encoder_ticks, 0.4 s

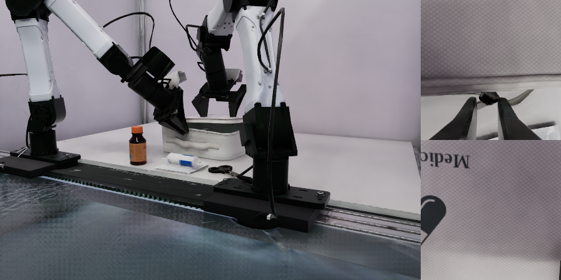R joints 43 112 90 -47 18 40, 338 -37 108, 46 0 -89, 0 -100 0, 85. L joints -60 84 38 3 -31 -50, 236 26 86, 76 -28 -59, -9 -94 33, 11. Camera -570 -490 237, 87 46 -19, 47 -88 0
2533,3320,3069,1509,2255,2499,85,1367,3008,2479,2080,1696,1476,11

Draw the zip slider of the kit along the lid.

2532,3329,3063,1509,2248,2501,86,1370,3005,2477,2083,1701,1478,51
